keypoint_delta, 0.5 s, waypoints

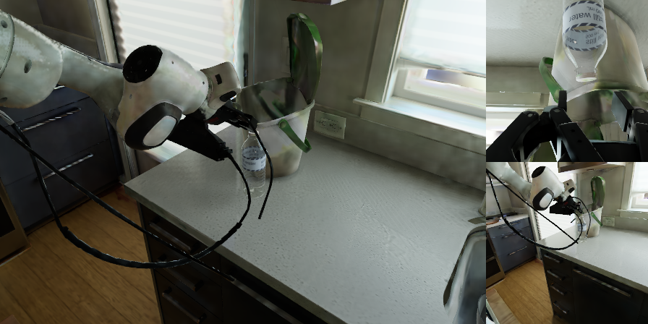R 2 402 777, 48 64 60, -78 0 62, 46. Camera 638, 0 55 84, 100 0 0

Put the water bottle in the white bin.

R523540537502502497495500502
